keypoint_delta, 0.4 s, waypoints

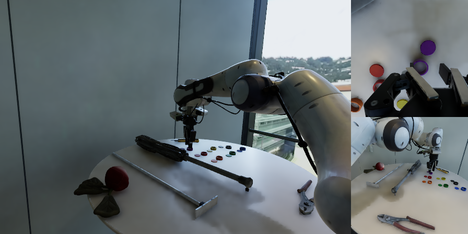R 84 320 1013, 0 100 0, -25 0 97, 52. Camera 347, 1 16 99, 100 -4 0

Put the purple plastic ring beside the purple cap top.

R501418498509499464491501534
